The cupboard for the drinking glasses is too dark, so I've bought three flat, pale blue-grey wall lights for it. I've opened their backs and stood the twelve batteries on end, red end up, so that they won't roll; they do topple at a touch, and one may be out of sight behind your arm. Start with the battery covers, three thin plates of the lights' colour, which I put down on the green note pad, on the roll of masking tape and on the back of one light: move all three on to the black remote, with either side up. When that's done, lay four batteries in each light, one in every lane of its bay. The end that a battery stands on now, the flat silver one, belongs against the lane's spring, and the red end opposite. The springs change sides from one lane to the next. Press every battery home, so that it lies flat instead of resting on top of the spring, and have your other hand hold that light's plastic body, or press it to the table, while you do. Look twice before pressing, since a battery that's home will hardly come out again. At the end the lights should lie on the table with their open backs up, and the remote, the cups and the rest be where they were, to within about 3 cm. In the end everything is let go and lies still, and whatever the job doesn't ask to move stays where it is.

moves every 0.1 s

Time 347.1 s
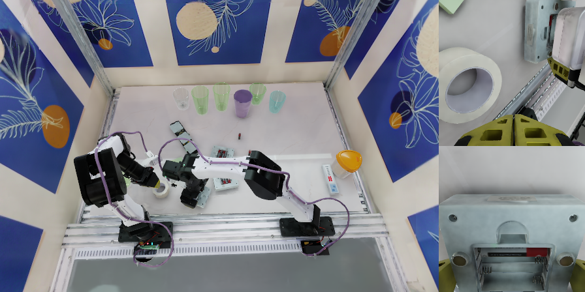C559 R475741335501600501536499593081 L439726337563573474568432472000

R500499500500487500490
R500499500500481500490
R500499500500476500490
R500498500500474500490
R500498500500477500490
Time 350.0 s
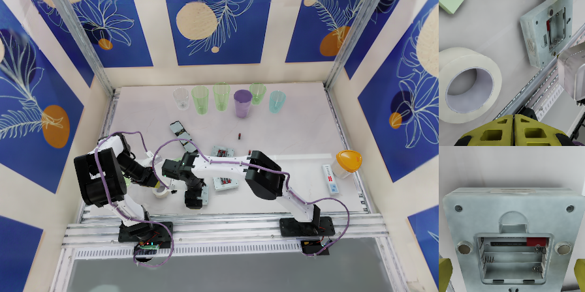C559 R476737335502600501501499600093 L439726337563573474568432472000

R498465501
R501477500
R504488498
R502489499
R499489500
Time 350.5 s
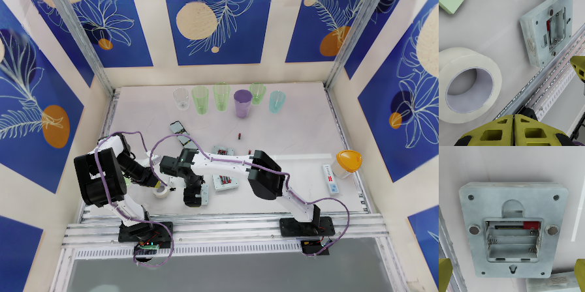C559 R476733335504600501501499600093 L439726337563573474568432472000

R498489501
R498489501
R497489501
R497490501
R497493501
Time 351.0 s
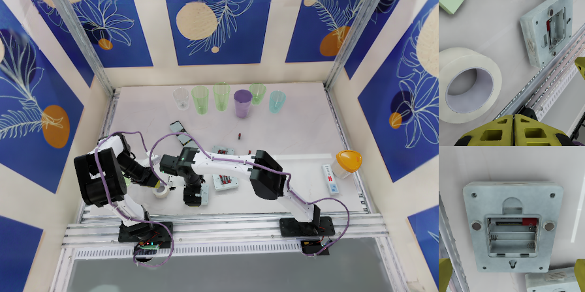C559 R476730335502600501501499600093 L439726337563573474568432472000

R499497501
hold
R500502500
R500502500
R500502500
hold
R500502500
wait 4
R513496505500498496460 L502496500
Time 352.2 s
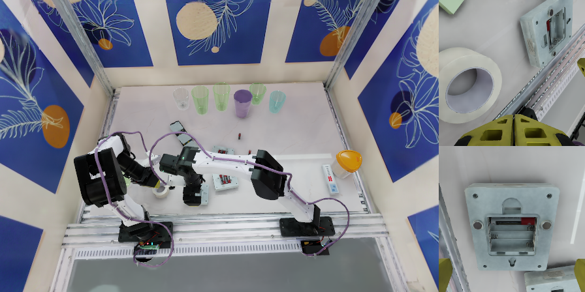C559 R476730335501600501501499600083 L439726337563573474568432472000

R526490510501496493460 L504493501
R536485514501494491460 L505490501
R543483521501494490473 L514485502
R548485525502493489483 L523481502
R550491524501493488500 L528478502
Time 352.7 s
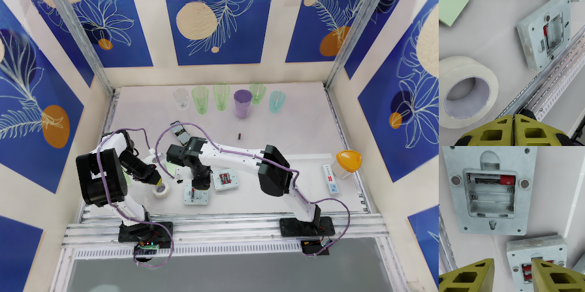C559 R486724342507600503496498600027 L442724339560575473569434469000

R551497524501493487500 L534485504499497498500
R550499524500492488500 L538494506499496497500
R548499524501492489500 L540501508499495496500
R547499526501493489500 L535511511501494496500
R546499527501493489500 L530519510502493496500
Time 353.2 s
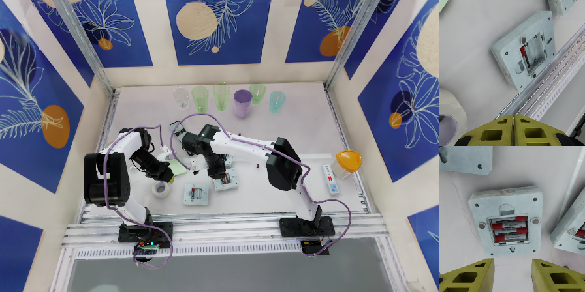C559 R501722353517598505489497599027 L453725341558576471569435469000

R544501526500493490500 L526524508501494496500
R545503527500492489500 L520522507501495496500
R546504527500492489500 L516518508501496496500
R544504527500492489500 L513513506501496495500
R542505528500492489500 L511508504501497495500
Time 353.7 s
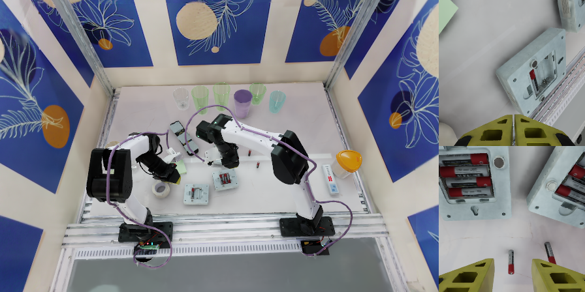C559 R515723365526596507483497598027 L458732343559576473570435471000

R540507529501492490500 L509505501501497495500
R537508528501492490500 L508502500500498495500
R528508520501493492500 L508501498500498495500
R521509519501493493500 L508500498500499496500
R517512517501494493500 L508500498500499496500
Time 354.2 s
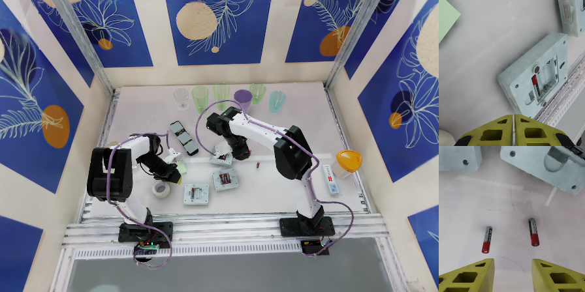C559 R525723374533594510476498597027 L459733344560576474570435471000

R516514517501495493500 L506499498500499496500
R516515517501496493500 L504499500500499497500
R514517515500496494500 L502499500
R512518512499497494500
R511519511499497494500
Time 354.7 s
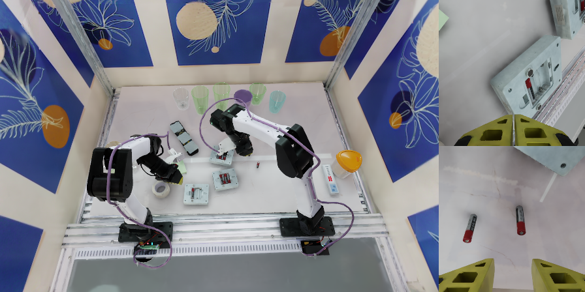C559 R529723379535593513472497596027 L460733343563574474568432472000

R511520510499498493500
R510522510499498493500
R510522509498498493500
R508521507498499495500
R507519506498499495500
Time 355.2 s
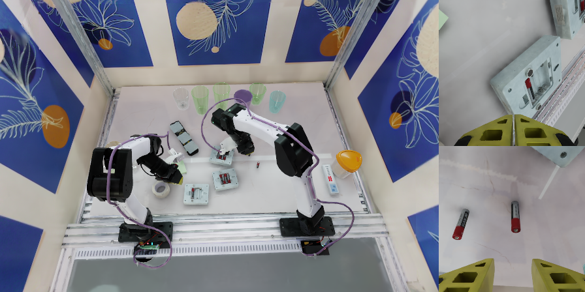C559 R531724381537592514470497595027 L460733343563574474568432472000

R505518504499499496500
R505518503499500496500
R505518503499500496500
R505517502498500496500
R506516501498500496500
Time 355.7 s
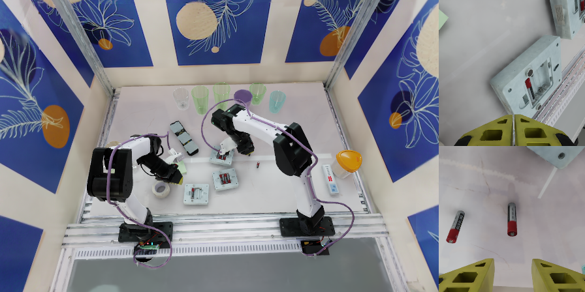C559 R531726382538591514469498595027 L460733343563574474568432472000

R505512500498500497500
R503505500
hold
hold
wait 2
R501507501500500500507 L501498499
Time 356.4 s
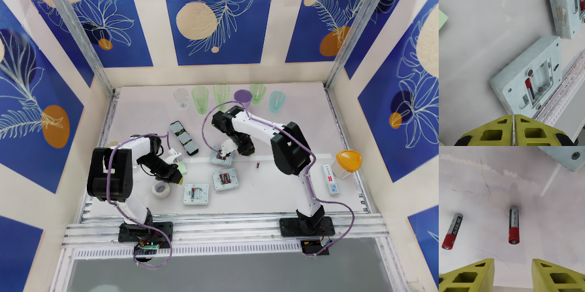C559 R532729383540591513469499595029 L460733343563574474568432472000

R502514501500500500507 L503497499
R503515501 L502497499
R503516502 L506497498
R502514503 L509498498
R501512503 L509498498
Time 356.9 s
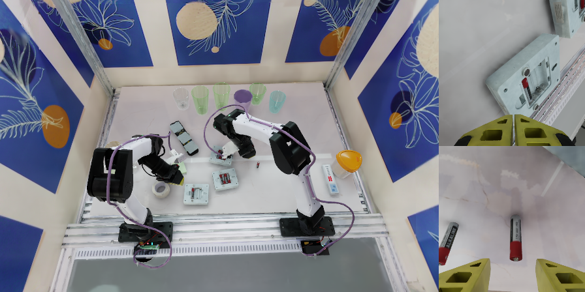C559 R533733383540591513469500595034 L461733342562574473569432473000

R501511503 L509499500
R501510502 L509501502502499498500
R502511502 L510502502503500498500
R501508501 L509500503503500498500
R500505501 L509501504503500497500
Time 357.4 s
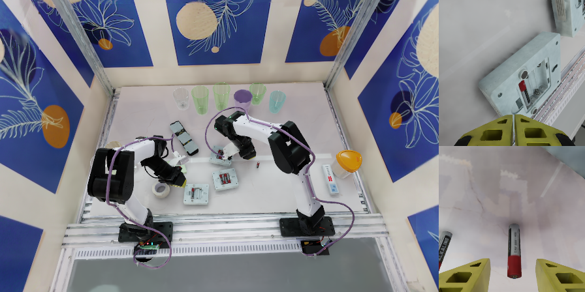C559 R534737383540591513469499595034 L463734341561574472569433474000

R500503501 L508502504503499497500
R500502500 L508502504503500497500
R500502500 L507501504503500497500
R501502499 L506499505503500497500
R501502499 L505498504502500497500
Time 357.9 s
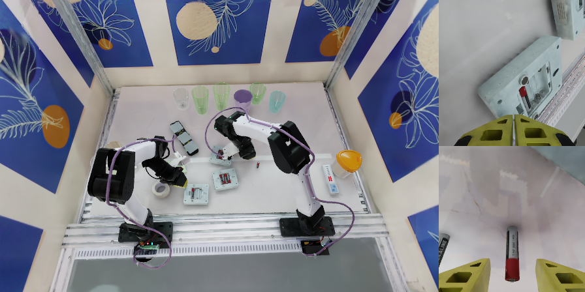C559 R534737383540591514469499595034 L464735341562574473569433473000

L504498503502500498500
L504498503
L504498503
L503498502
L502499502
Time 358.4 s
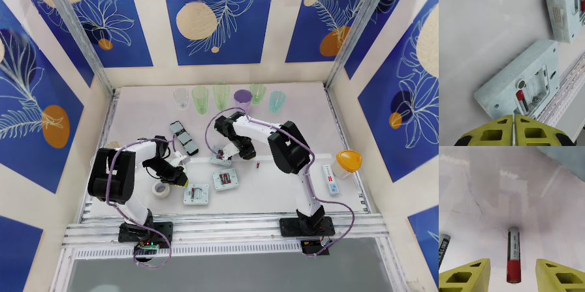C559 R534737383540591513469499595034 L465735342563573474568432473000

hold
hold
hold
hold
R500500500500500500467 L500501500
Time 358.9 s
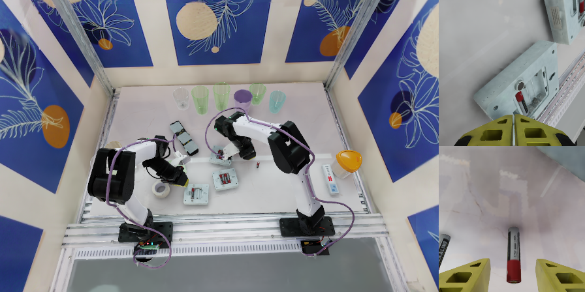C559 R534737383540591513469499595024 L466735342563573474568432472000

R500500500500500500467 L500504500
R500500500500500500487 L500506500
R500500500500500500492 L500508499
R500500500500500500492 L499510499
R500500500500500500492 L498511499499501501500
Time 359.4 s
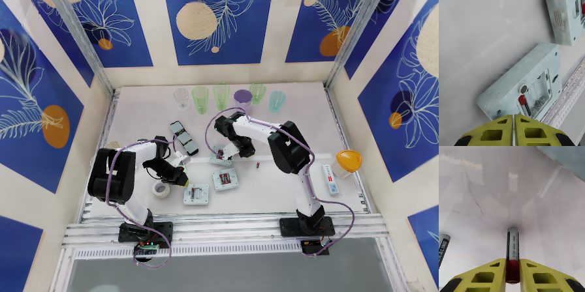C559 R534737383540591513469499595009 L466736342563574475568432471000

R500495500 L496512499499501503500
R500490500 L494512499498501504500
R500480500 L493513497498501505500
R500470500 L492514497498501506500
R496468497503506505492 L492514497498501506500
